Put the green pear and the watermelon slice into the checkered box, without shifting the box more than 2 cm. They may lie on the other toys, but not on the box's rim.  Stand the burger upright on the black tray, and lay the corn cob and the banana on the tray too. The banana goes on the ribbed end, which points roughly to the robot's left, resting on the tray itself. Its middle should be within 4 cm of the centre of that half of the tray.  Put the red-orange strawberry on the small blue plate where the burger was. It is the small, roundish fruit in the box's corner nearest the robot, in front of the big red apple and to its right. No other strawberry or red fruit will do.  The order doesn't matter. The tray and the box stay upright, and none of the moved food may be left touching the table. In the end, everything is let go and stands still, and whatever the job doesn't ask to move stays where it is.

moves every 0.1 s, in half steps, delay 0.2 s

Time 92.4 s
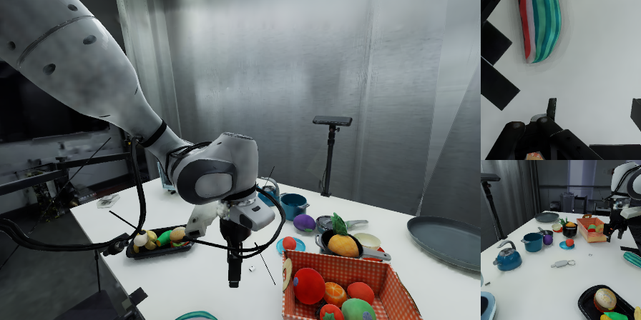C517 R485606345490600497498502600076e414466298

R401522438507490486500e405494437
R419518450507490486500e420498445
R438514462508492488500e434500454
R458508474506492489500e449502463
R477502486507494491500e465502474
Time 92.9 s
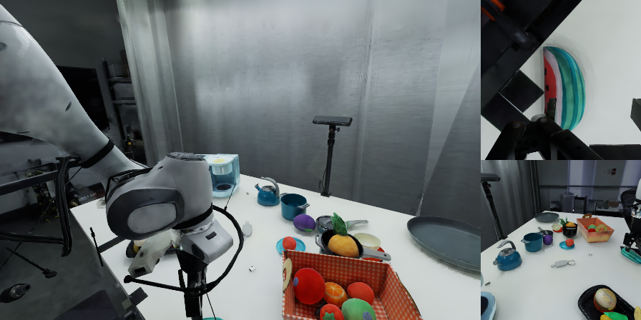C517 R467611333496600497493503600076e400464290

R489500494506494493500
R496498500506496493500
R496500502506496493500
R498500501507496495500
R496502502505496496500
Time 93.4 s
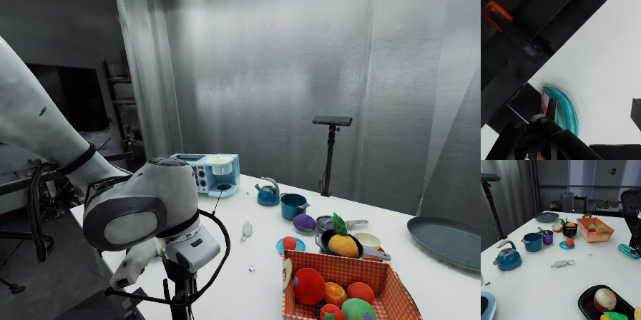C517 R463612330498600498492502600076e396464287

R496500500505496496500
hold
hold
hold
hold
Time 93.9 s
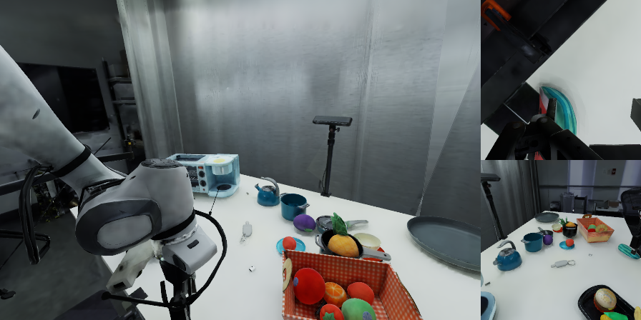C517 R463612331500600500491500600076e395464286

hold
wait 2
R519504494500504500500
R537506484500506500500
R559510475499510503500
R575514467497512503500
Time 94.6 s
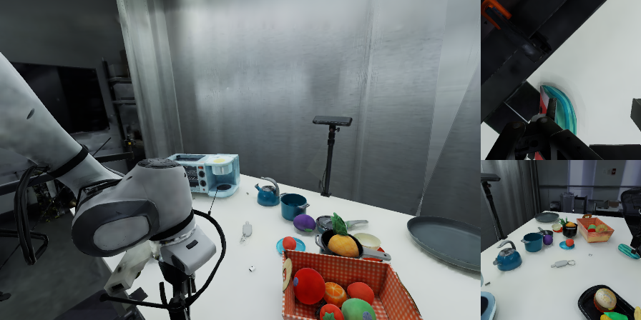C517 R463612330501600501491499600076e394464285

R586524463496514502500
R591532463494512502500
R579548466494512502500
R566558471495510504500
R551558478495508504500
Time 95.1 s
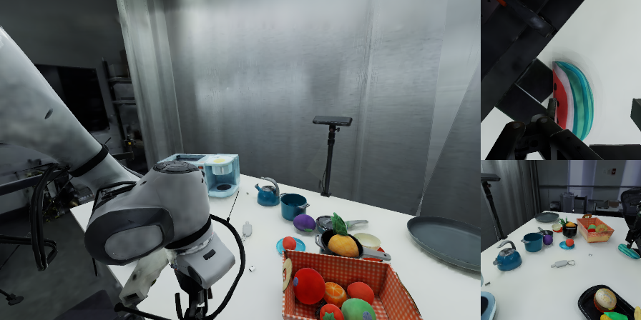C517 R474612325502600502499498600076e401464288

R536558487495506504500
R527552493495504504500
R520546496
R516540497
R514536498
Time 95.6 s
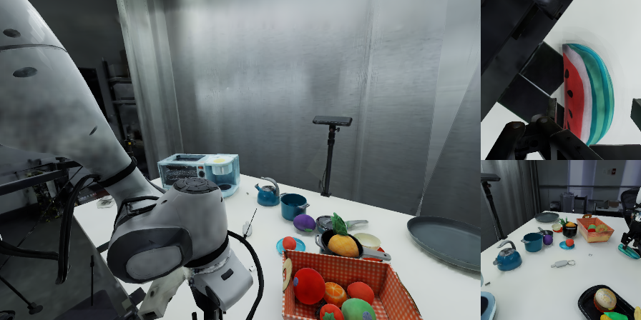C517 R480620322501600501502499600076e413465294

R513534499
R513532499
R512532502
R512526502
R512522502
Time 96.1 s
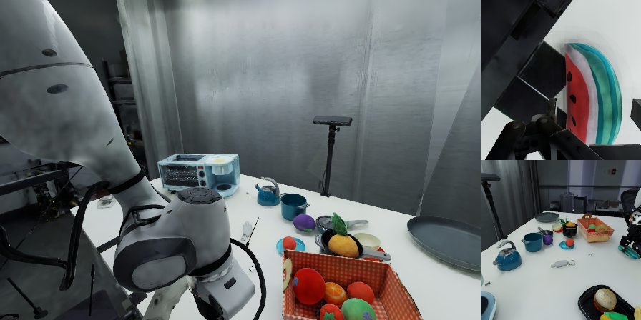C517 R480624322501600500503500600076e418466296

R510516502
R510514502
R510512502
R510512502
R508512503
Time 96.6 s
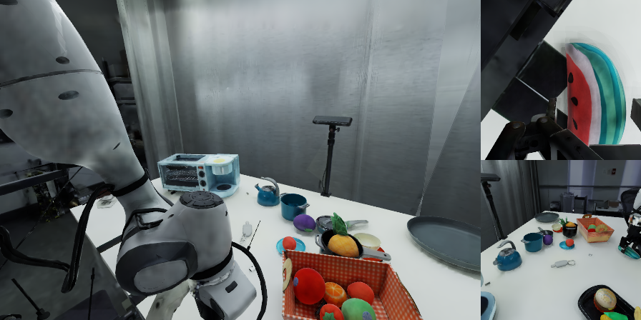C517 R481626322500600500503500600076e421467298

R505510502
R503506501
hold
hold
hold
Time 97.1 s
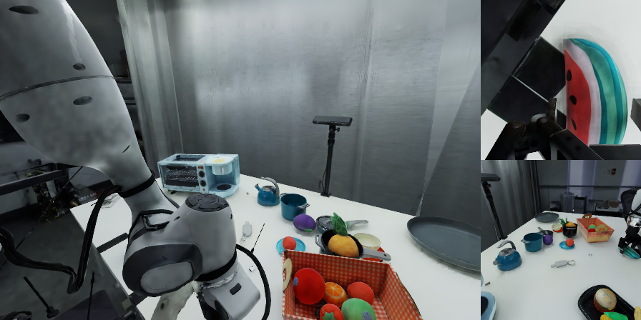C517 R482627322499600500504500600076e423468299

hold
hold
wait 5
R498496501502502499460
R498496501502502499460
R498496501500502500460
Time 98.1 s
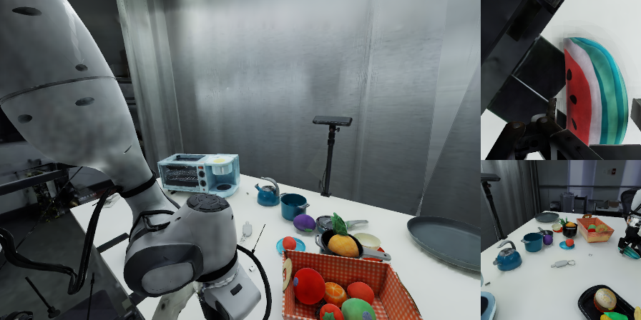C517 R482627322499600500504500600075e423468299

R497496499500500500460
R497498497500500500460
R495500498500500500460
R497476497500500500460
R497452499500500500460
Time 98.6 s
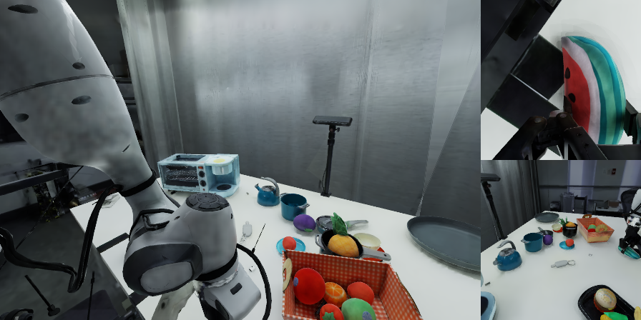C517 R482627322500600500504500600049e422468299

R497426499
R496408495
R495396493
R494394492
R497394493
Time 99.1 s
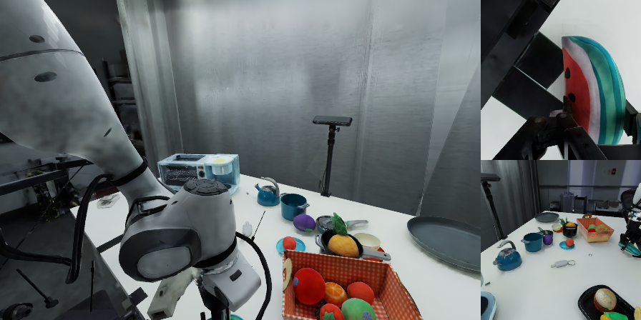C517 R483618323500600502503498600049e414466294

R501398493496506500490
R520406496494508501490
R539412499494508501490
R559426505494508502490
R573438508493508503490
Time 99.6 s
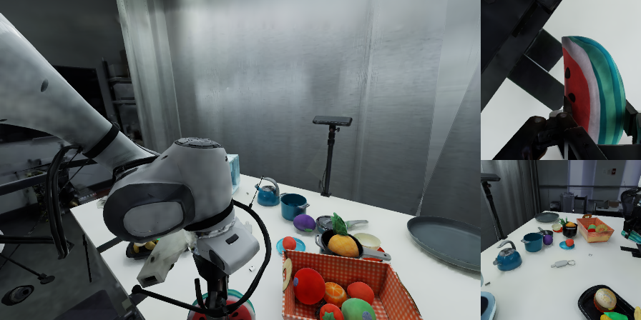C517 R484600324501600503504497600049e397464286

R585456509493508503490
R592470512492508506490
R600486513492508508490
R604496514491510508490
R609504516491510508490
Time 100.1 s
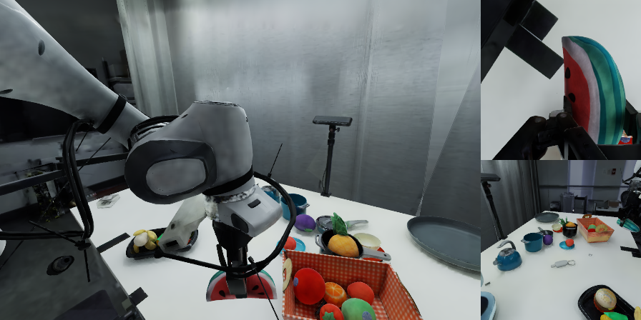C517 R495588326504600504505496600049e397464286

R610506518492510508490
R610506518493510509490
R608506518493510509490
R609504520495510509490
R608504523495510509490
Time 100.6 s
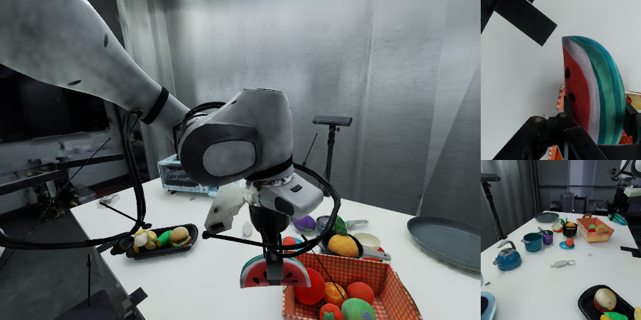C517 R512586329504600502508498600049e410465292

R608504523497510508490
R608506523497510508490
R608506523497508508490
R608506523495508509490
R611510524495508509490
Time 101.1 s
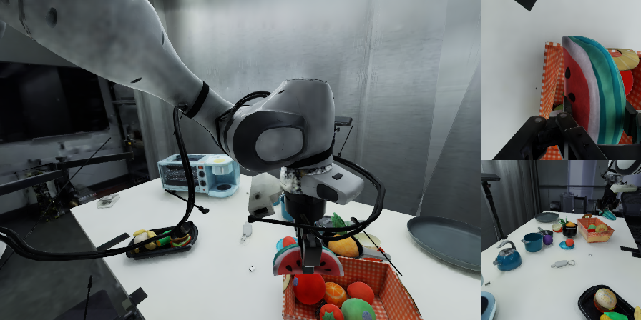C517 R529583332503600502511498599049e423468297

R611514526497508508490
R611526524497508508490
R609534525497508508490
R601554522497508508490
R592568521496506506490
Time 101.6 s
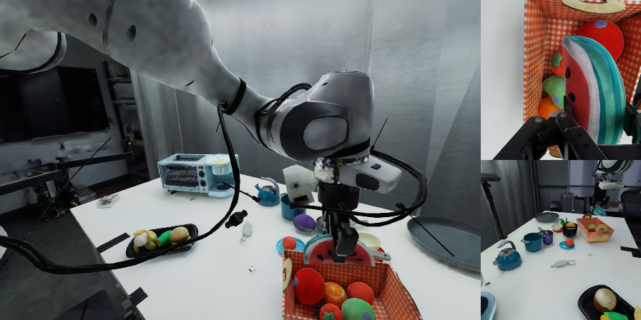C517 R546582336503600502514498599049e436474303

R573588516496506506490
R554602514496506506490
R538606512496506506490
R531604511497504503490
R526590509
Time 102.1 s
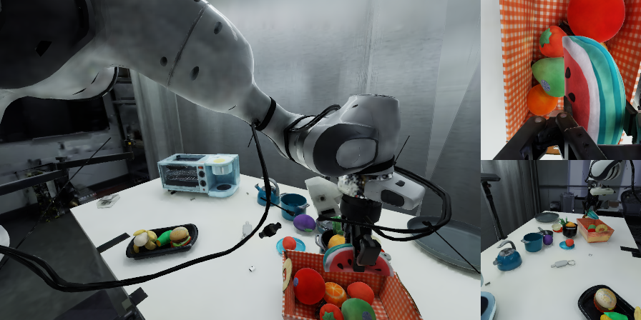C517 R557593338501600501516499599048e449483307

R523574508
R521562508
R519554509
R519542509
R517532510
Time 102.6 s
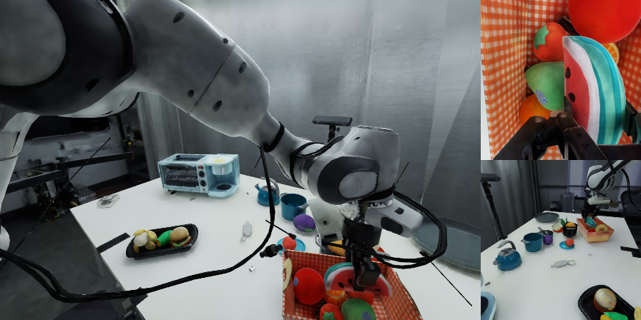C517 R558605338499600500517500599048e454488309

R517524510500504500515
R517520508500504500515
R515520509500502500515
R515520509500502500509
R514500507
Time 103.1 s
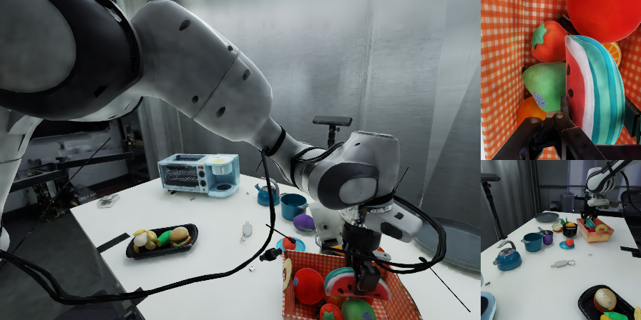C517 R559607338500600500517500599058e455489310

R511478506
R506450504
R498430501
R488418498
R482410495
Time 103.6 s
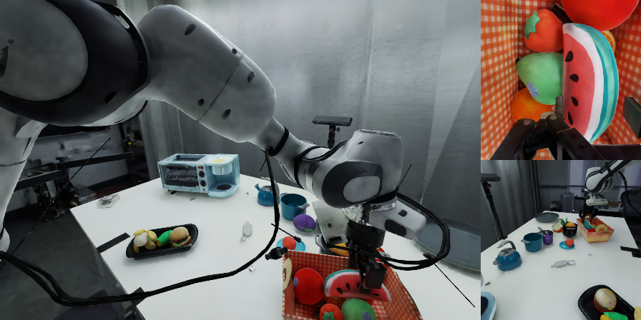C517 R562606340501600501517499599064e456490310

R479412492498504505500
R477418488495504504500
R477442486495504504500
R477464486495502504500
R478480485493502505500
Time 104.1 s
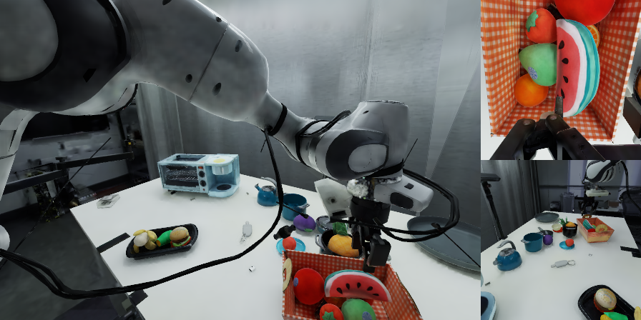C517 R563593341502600502517498598064e453487309

R478490485493502505500
R478490485493502505500
R480490485493502505500
R483490486495502504500
R488490488
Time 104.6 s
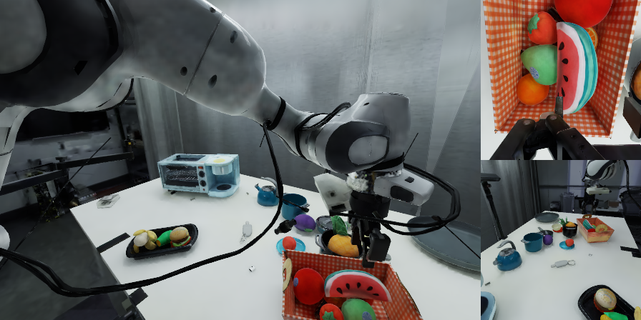C517 R562591341501600502517498598064e452486308

R492492492
R494496496
R496502500
R496504502
R496504502
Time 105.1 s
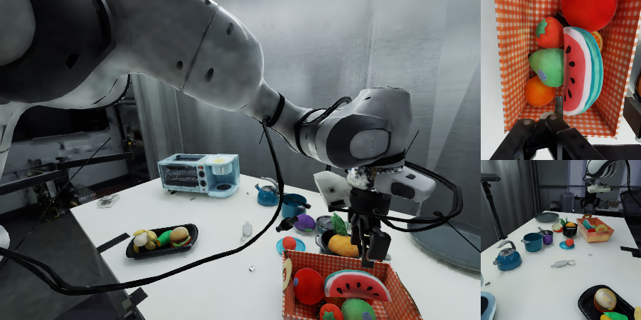C517 R561589339499600500518500598064e451485308

hold
hold
hold
hold
hold
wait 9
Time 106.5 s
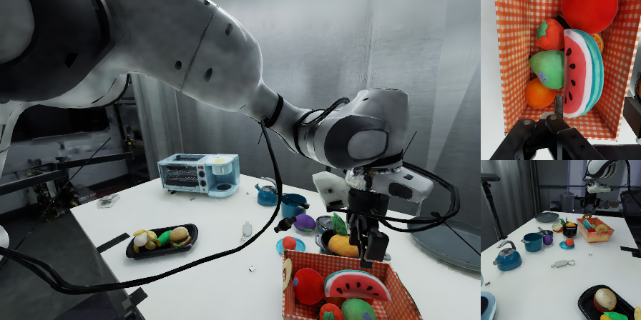C517 R560589339499600500518500598064e451485308

done
